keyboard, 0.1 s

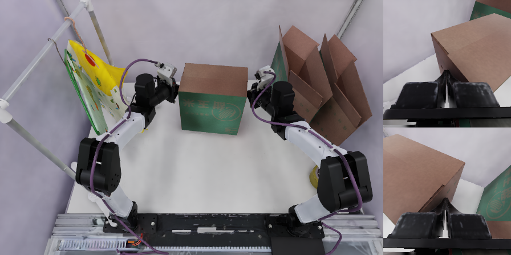R 189 714 603, -43 21 88, 90 1 44, 0. L -81 707 636, 62 19 76, 78 -1 -63, 0. Camera 953, -4 85 53, 100 5 0

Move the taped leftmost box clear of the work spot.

R> d1 w14 L> d1 r1 w14 i1
